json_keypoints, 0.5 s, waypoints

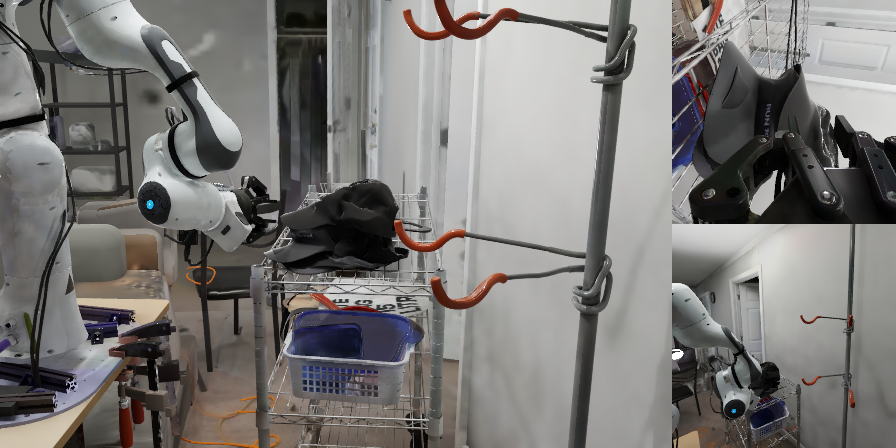R 391 230 124, 44 87 -23, 3 24 97, 36. Camera 575 -1095 417, -3 97 -23, 100 4 0
{"arm": {"points": [338.5, 125.4, 151.9, 390.0, 222.9, 96.9, 391.7, 236.6, 151.5]}}

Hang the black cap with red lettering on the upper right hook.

{"arm": {"points": [327.5, 149.5, 123.7, 386.5, 249.7, 83.0, 387.7, 255.9, 138.9]}}
